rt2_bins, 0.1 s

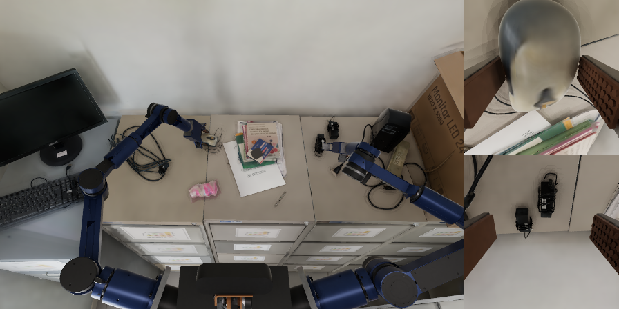R 527 -416 197, 57 -7 -82, 12 99 -1, 74. L 685 141 33, 31 -32 -89, 92 -11 36, 60. Camera -91 -1 1134, 53 1 -85, 1 -100 -1

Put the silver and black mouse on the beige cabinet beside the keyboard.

0 128 128 128 128 128 128 0 128 128 140 128 128 128 189
